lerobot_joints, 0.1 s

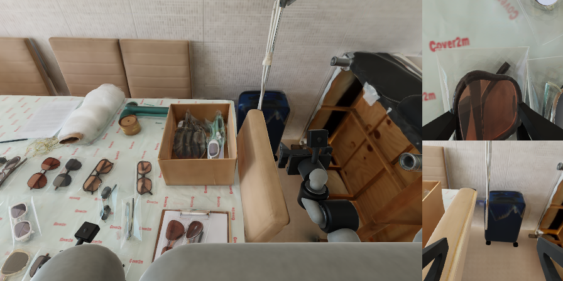R joints 40 15 0 -146 0 23 0, 486 -197 225, 98 0 -18, 1 -100 4, 89. L joints 52 4 43 -138 -41 36 -77, 220 393 15, 32 -9 -94, -25 -97 0, 42. Torso joints 708. Base. Camera 64 61 683, 70 0 -72, 0 -100 0
{"right_j1.pos": 40.1, "right_j2.pos": 15.5, "right_j3.pos": 0.2, "right_j4.pos": -145.6, "right_j5.pos": 0.1, "right_j6.pos": 23.4, "right_j7.pos": 0.0, "right_grip.pos": 99, "left_j1.pos": 52.1, "left_j2.pos": 3.7, "left_j3.pos": 43.2, "left_j4.pos": -137.9, "left_j5.pos": -40.8, "left_j6.pos": 35.6, "left_j7.pos": -76.5, "left_grip.pos": 47, "t1.pos": 708.0, "forward.pos": 0.0, "left.pos": 0.0, "turn_left.pos": 0.0}

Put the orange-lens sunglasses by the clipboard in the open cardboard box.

{"right_j1.pos": 40.1, "right_j2.pos": 15.5, "right_j3.pos": 0.2, "right_j4.pos": -145.6, "right_j5.pos": 0.1, "right_j6.pos": 23.4, "right_j7.pos": 0.0, "right_grip.pos": 99, "left_j1.pos": 52.1, "left_j2.pos": 4.2, "left_j3.pos": 46.3, "left_j4.pos": -140.1, "left_j5.pos": -38.8, "left_j6.pos": 35.6, "left_j7.pos": -80.0, "left_grip.pos": 42, "t1.pos": 708.0, "forward.pos": 0.0, "left.pos": 0.0, "turn_left.pos": 0.0}
